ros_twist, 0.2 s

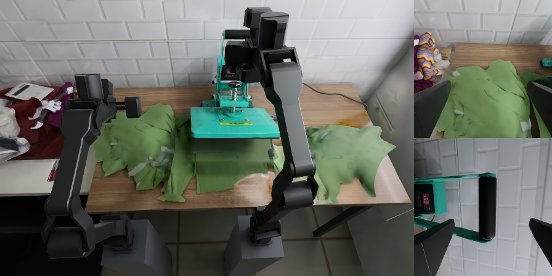R 424 -173 469, 95 14 -29, 29 -1 96, 86. L 353 229 293, 78 0 -63, 0 -100 1, 86. Camera -182 -36 895, 55 -3 -83, -4 -100 0

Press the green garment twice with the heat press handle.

finished: true
